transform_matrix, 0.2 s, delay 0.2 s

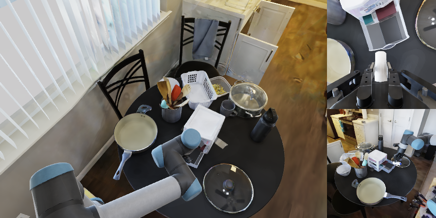R 512 -28 228, 12 20 -97, -26 -94 -22, 25. Camera 92 -227 1231, 48 34 -81, 58 -82 0
matrix: 0.959 -0.256 0.119 0.512 -0.275 -0.941 0.197 -0.028 0.062 -0.222 -0.973 0.228; gripper: 0.025

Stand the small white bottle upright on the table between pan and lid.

matrix: 0.819 -0.551 -0.160 0.471 -0.454 -0.793 0.406 -0.047 -0.350 -0.260 -0.900 0.132; gripper: 0.000
